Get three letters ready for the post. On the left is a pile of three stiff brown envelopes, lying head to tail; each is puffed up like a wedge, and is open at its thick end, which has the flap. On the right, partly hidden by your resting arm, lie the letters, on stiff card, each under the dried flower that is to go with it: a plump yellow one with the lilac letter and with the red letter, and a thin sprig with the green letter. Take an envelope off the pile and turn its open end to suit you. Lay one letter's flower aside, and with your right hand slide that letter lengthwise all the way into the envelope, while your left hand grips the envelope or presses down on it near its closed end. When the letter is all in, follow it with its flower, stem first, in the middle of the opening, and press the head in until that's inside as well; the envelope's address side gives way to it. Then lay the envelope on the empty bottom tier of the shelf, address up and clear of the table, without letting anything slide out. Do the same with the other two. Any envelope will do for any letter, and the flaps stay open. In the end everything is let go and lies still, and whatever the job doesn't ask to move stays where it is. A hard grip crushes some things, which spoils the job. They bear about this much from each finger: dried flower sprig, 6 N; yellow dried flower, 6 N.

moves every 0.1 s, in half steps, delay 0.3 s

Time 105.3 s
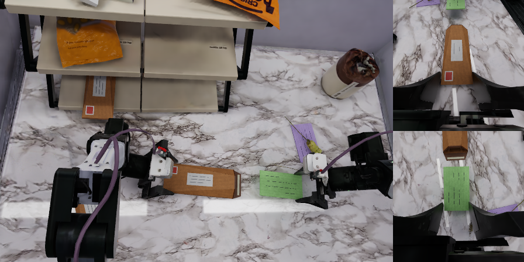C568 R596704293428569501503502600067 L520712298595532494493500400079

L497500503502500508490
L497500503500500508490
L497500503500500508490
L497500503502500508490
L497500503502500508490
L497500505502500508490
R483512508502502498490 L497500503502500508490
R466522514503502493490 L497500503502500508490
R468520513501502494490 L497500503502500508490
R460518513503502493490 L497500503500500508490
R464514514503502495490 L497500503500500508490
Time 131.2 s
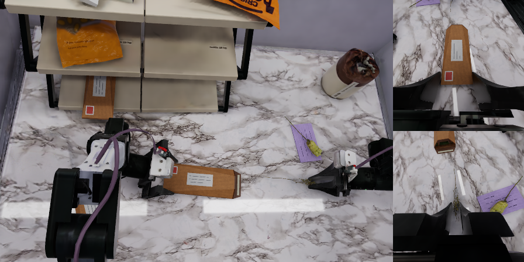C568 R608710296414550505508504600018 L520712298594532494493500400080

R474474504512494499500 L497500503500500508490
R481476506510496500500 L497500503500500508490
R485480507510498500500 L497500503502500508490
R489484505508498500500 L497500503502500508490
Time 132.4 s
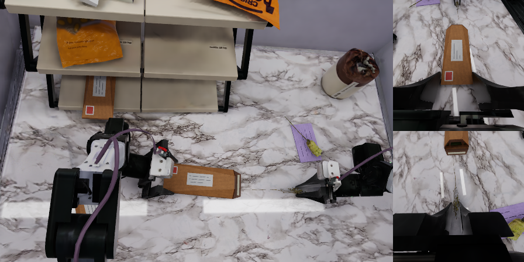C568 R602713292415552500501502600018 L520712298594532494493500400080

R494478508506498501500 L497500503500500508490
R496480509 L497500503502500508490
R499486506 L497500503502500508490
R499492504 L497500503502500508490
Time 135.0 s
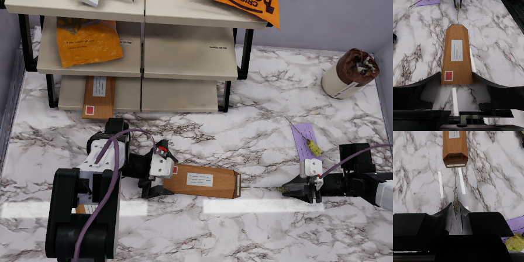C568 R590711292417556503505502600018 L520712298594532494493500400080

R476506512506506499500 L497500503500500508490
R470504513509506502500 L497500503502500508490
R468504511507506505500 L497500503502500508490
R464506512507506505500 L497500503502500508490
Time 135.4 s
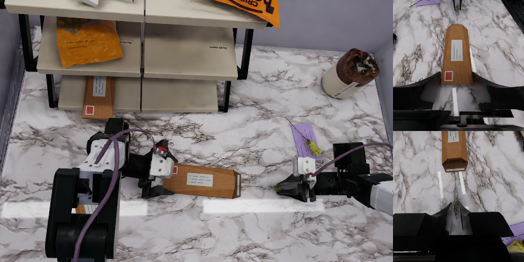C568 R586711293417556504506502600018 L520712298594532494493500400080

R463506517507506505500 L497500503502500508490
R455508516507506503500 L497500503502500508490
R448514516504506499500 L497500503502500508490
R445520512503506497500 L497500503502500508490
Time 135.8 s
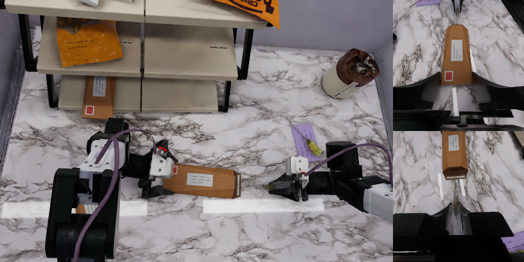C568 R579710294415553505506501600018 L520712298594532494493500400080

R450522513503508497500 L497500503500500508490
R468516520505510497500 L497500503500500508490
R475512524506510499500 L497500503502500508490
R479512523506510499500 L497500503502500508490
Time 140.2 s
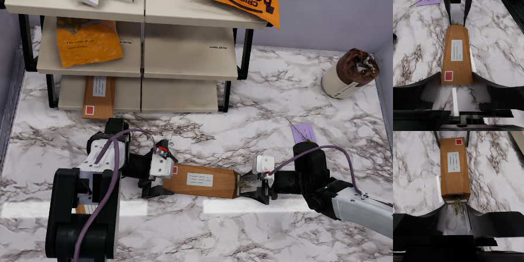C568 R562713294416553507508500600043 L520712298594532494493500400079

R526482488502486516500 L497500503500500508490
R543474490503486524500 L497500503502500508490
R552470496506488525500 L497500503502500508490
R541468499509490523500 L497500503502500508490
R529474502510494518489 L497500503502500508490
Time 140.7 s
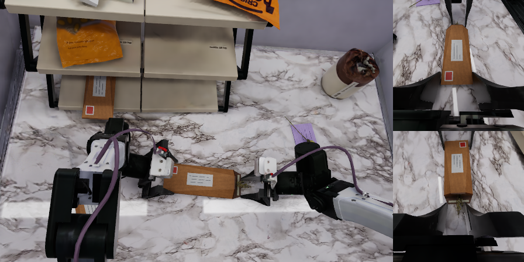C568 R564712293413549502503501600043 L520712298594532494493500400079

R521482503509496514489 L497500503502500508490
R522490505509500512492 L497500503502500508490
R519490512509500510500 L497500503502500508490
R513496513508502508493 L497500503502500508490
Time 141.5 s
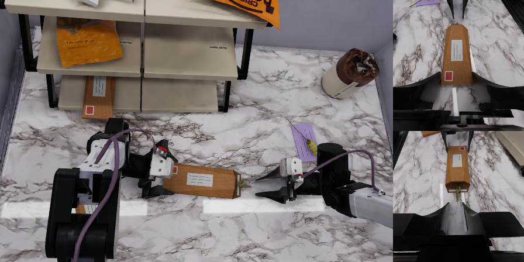C568 R572710294407538502502499600028 L520712298594532494493500400079

R502514502 L497500503502500508490
R500506502 L497500503502500508490
R501504504 L497500503500500508490
R502506502 L497500503502500508490
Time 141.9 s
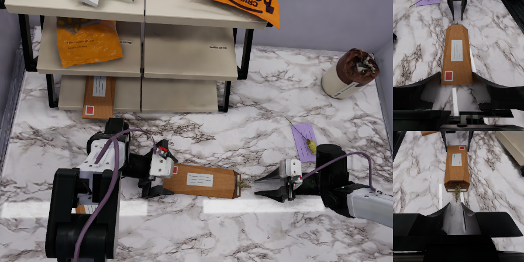C568 R572712294407537502502498600027 L520712298594532494493500400079

R502506502 L497500503502500508490
R502506500 L497500503502500508490
R502504500 L497500503500500508490
L497500503502500508490
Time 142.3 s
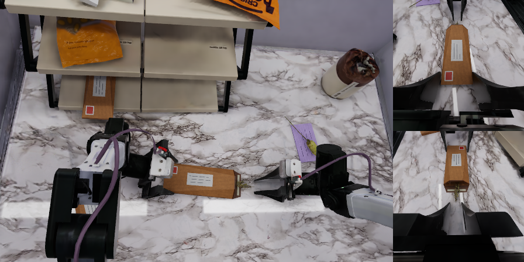C568 R572712294407537503502497600027 L520712298594532494493500400079

L497500503502500508490
L497500503502500508490
R500500500498500500480 L497500503502500508490
R500500500498498500480 L497500503502500508490
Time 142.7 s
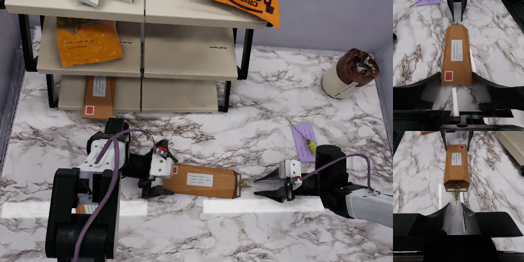C568 R572712294407537503502498600027 L520712298594532494493500400079

R500500500498498500487 L497500503502500508490
L497500503502500508490
L497500503502500508490
L497500503502500508490
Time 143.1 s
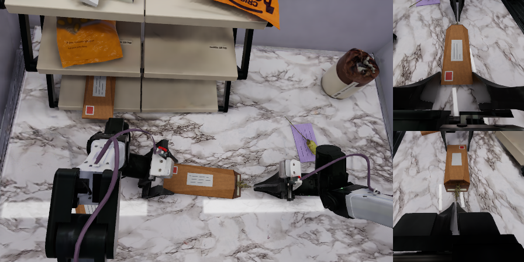C568 R572712293407537502502499600004 L520712298594532494493500400079

R499498504 L497500503502500508490
R501498504 L497500503502500508490
R501498504 L497500503502500508490
R490496510505502503500 L497500503500500508490
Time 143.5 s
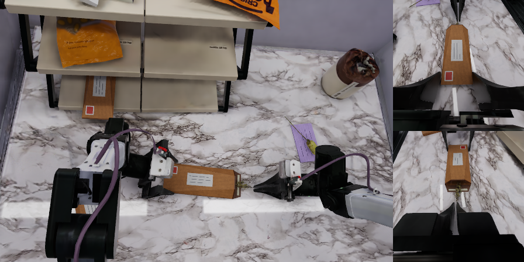C568 R572712293407537501502500600004 L520712298594532494493500400079

R479492515508502506500 L497500503502500508490
R473494514506502507500 L497500503502500508490
R468494511506502507500 L497500503502500508490
R464494506504502507500 L497500503502500508490
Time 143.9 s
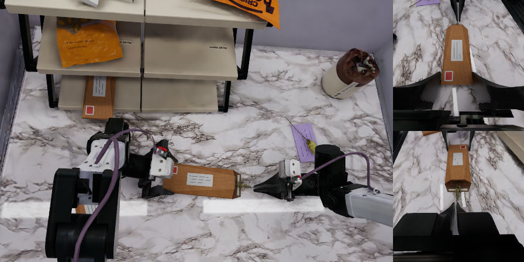C568 R571712294407536502502499600004 L520712298594532494493500400079

R464494506504502507500 L497500503502500508490
R466494506504504507500 L497500503502500508490
R468496505501504506500 L497500503502500508490
R468496503501504506500 L497500503502500508490
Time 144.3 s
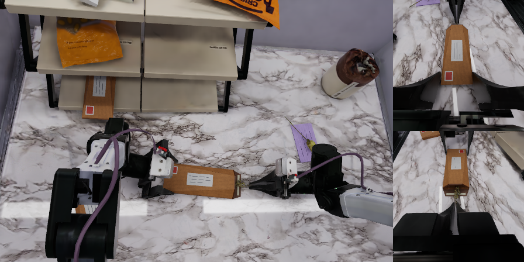C568 R567712295406533502501498600004 L520712298594532494493500400079

R468498503501504506500 L497500503502500508490
R468498505503506505500 L497500503502500508490
R468498505503506503500 L497500503502500508490
R467496508503506503500 L497500503502500508490
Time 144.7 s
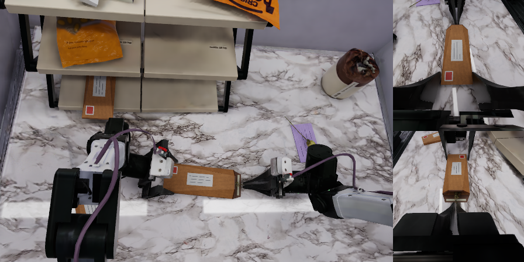C568 R563712295404529501500498600004 L520712298594532494493500400079

R467498508503506503500 L497500503502500508490
R476498510503506503500 L497500503502500508490
R476496510503508503500 L497500503500500508490
R476496510502508502500 L497500503502500508490
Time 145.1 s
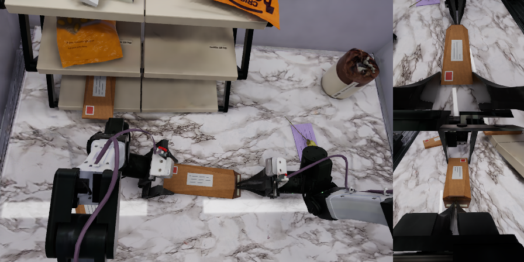C568 R559712294404527500500498600004 L520712298594532494493500400079

R476496510502508502500 L497500503502500508490
R473500508502506502500 L497500503502500508490
R473502508502506502500 L497500503502500508490
R473502508502506502500 L497500503502500508490
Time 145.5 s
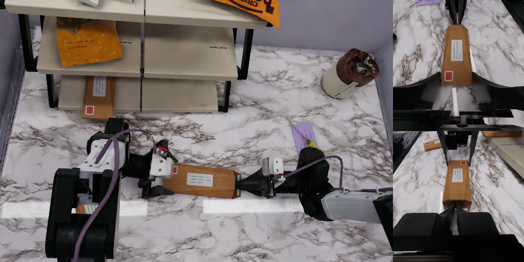C568 R557712294403525500500498600004 L520712298594532494493500400079

R479502507502506502500 L497500503502500508490
R483502506502506500500 L497500503502500508490
R487502505502506500500 L497500503502500508490
R489502505502506498500 L497500503502500508490
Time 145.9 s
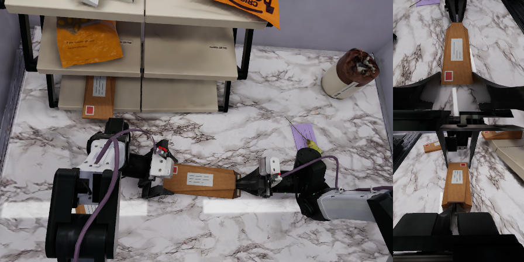C568 R555712295403524500500498600004 L520712298594532494493500400079

R489502505502506498500 L497500503502500508490
R489502505502506498500 L497500503502500508490
R489502505502506498500 L497500503502500508490
R493502504 L497500503502500508490
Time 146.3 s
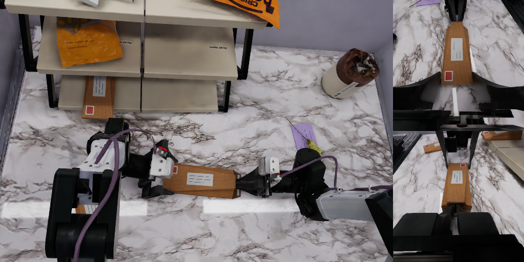C568 R554712295403524501500498600004 L520712298594532494493500400079

R497502503 L497500503502500508490
L497500503502500508490
L497500503502500508490
L497500503502500508490
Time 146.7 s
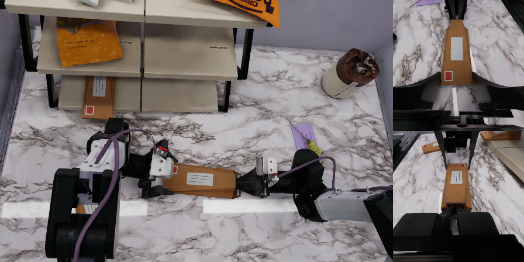C568 R553712295403524502502498600004 L520712298594532494493500400079

L497500503502500508490
R500500500500500500507 L497500503502500508490
R502502500500500500507 L497500503502500508490
R502502500500500500506 L497500503502500508490
L497500503502500508490
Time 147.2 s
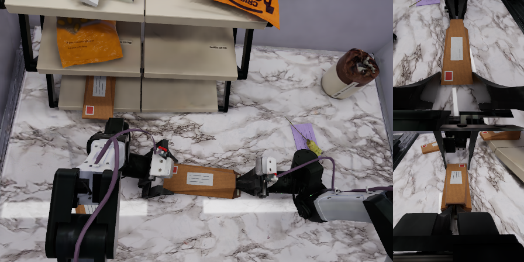C568 R553712295403524503502497600005 L520712298594532494493500400079

L497500503502500508490
L497500503502500508490
R523506491496498493500 L497500503502500508490
R543510482493496485500 L497500503502500508490
R567506479491496477500 L497500503502500508490
R584500475487498472500 L496500501502500508490
R592488473486498473514 L496500501502500508490
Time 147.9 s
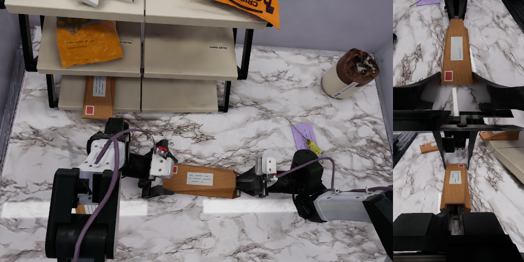C568 R553712296403525503502495600010 L520712298594532494493500400079

R590472471490498476514 L497500503502500508490
R582456471493496479524 L497500503502500508490
R577442478498494480515 L496500501502500508490
R567434495503496485520 L496500501502500508490
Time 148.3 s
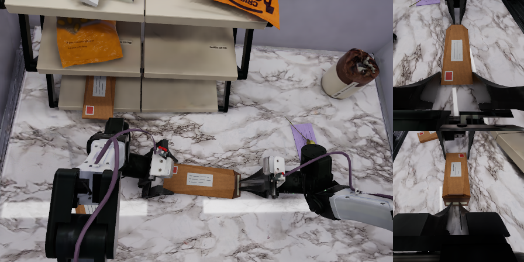C568 R564712294408538502503501600023 L520712298594532494493500400079

R559432505508498490511 L497500503502500508490
R541450501507498494508 L496500501502500508490
R526466496 L497500503502500508490
R513476495 L497500503502500508490
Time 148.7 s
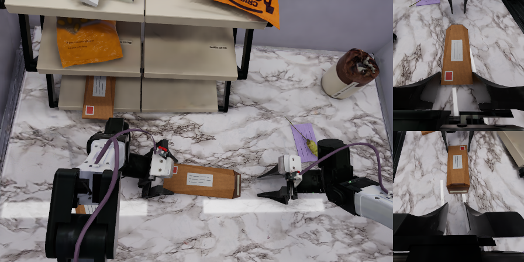C568 R573704294411546502502501600047 L520712298594532494493500400079

R510476500 L497500503502500508490
R507474505507500503500 L497500503502500508490
R506472507507500505500 L496500501502500508490
R504472507507500505500 L497500503502500508490
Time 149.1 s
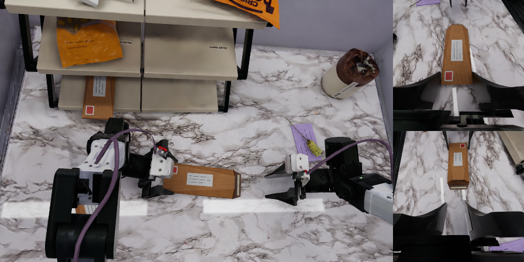C568 R576703292412548501502502600047 L520712298594532494493500400079

R504476507507500505500 L497500503502500508490
R501486504 L497500503502500508490
R498496498 L496500501502500508490
R497500497 L497500503502500508490
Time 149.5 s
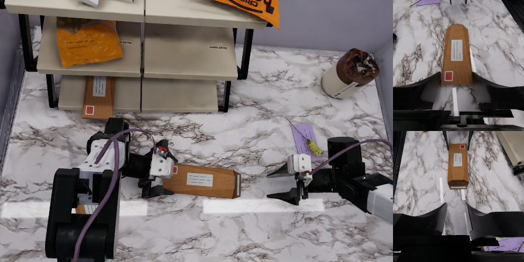C568 R577701293412548503502499600047 L520712298594532494493500400079

R497500497 L497500503502500508490
R497500497 L497500503502500508490
R497500497 L496500501502500508490
L496500501502500508490
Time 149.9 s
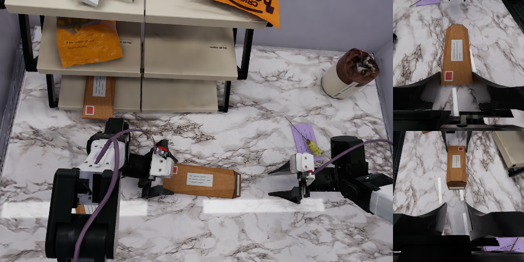C568 R577700294412547503502498600047 L520712298594532494493500400079

L497500503502500508490
L497500503502500508490
L496500501502500508490
L497500503502500508490
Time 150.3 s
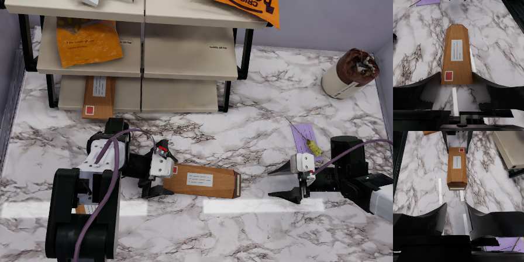C568 R577699293412547502502498600047 L520712298594532494493500400079

L497500503502500508490
L497500503502500508490
L496500501502500508490
L497500503502500508490
L497500503502500508490
L496500501502500508490
R519504512496512491500 L497476497497500503490
R538504522492524483500 L500452490493500497490
R572498545489542472500 L499416496496498493490
R599488568487556462500 L502382500497496486490
R618476586488568458500 L500368516502486481490
R628474594488574456500 L496364536509476477490
R633492589482576455500 L492386537509470475490
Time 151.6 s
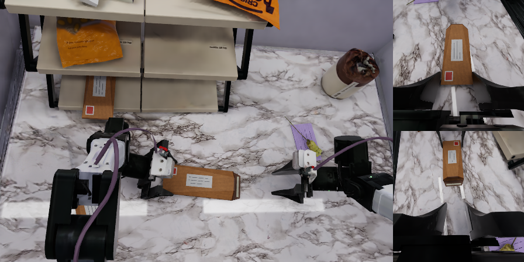C568 R583701297416553510514503599047 L519710296593535492492496400079

R636506584477578454500 L492410528506468472490
R631522579474574459500 L497428521504470470490
R625538570469570464500 L499434521504472470490
R603542555473556471500 L499430525508474472490
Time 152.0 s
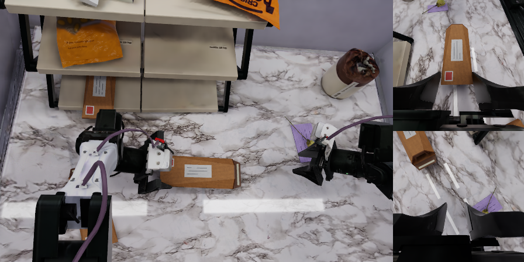C568 R601695313434568533546501589047 L516699300594535505505501400079

R582534543479544478500 L498424529512476471490
R553518525488530482500 L496422530514478472490
R534508513493520487500 L496424528517478474490
R524504505496512491500 L492424527517476476490
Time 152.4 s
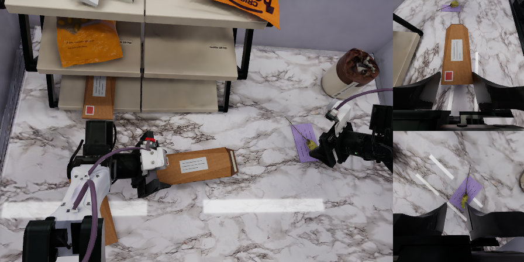C568 R615700323453579539567503574047 L513699301593531520522498403079

R519502504496510493500 L488426527520474479490
R517502504498508492500 L481428533521466483490
R518502506500508492500 L474430539521458485490
R515502505501506494500 L470436542520452487490
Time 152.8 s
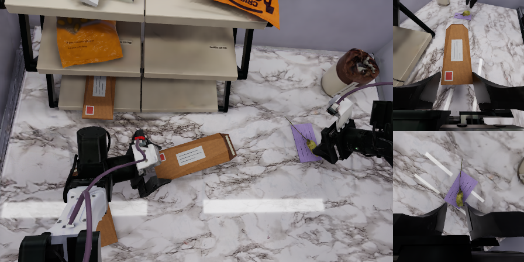C568 R617701324457581539571504570047 L511697304590524535537496407079

R511502504499506496500 L466440547520448489490
R507500505 L464446551519446494490
L467450553520446496490
L471454554518448496490
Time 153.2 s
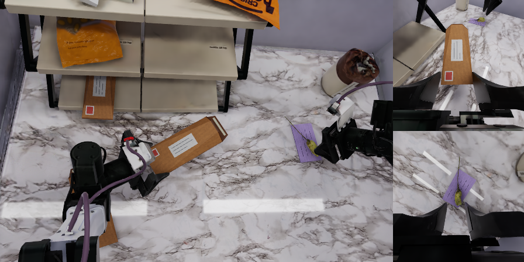C568 R619701324460583540573502568047 L506696308580521556558495419079

L477456554518450498490
L481458553516454498490
L479464552514454499490
L477470550512454497490
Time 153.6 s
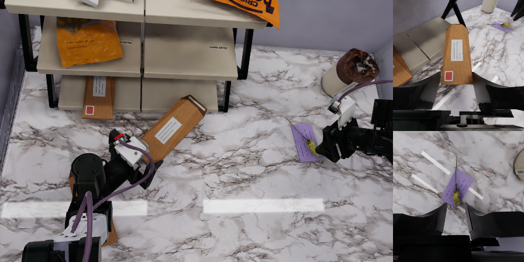C568 R620701325461583540574502567047 L499696314560522577579497439079

L477474550512452497490
L479476550512454497490
L479472554512454497490
L478464558516454496490
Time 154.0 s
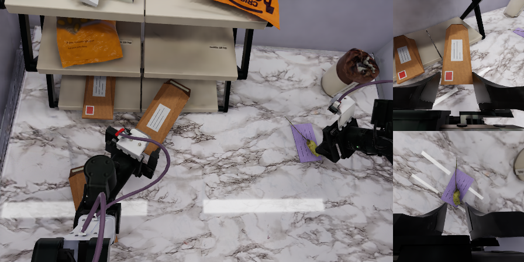C568 R620701325461583540574502567047 L495697319540524589591500459079

L478456565518452496490
L480456564518452496490
L482458564517452494490
L491458558517462494490
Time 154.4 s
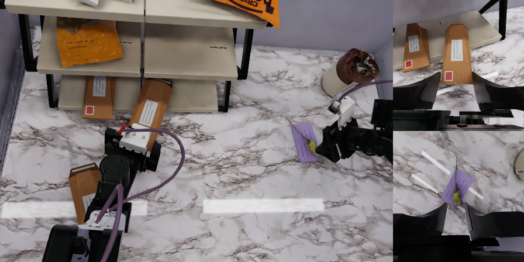C568 R620701325461583540574502567047 L492701324518528594598502481079

L497460552515470493490
L505460538515484493490
L509458529514492491490
L511458522514498491490
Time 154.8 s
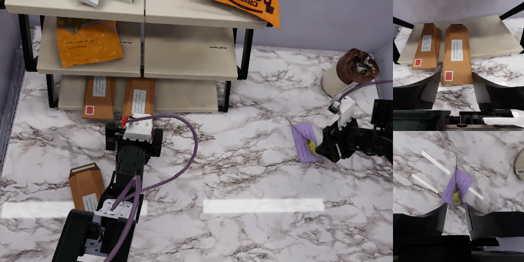C568 R620701325461583540574502567047 L489701330497527596600505502079

L515460521514502491490
L519458522515504493490
L522458524515506493490
L521460520515506493490
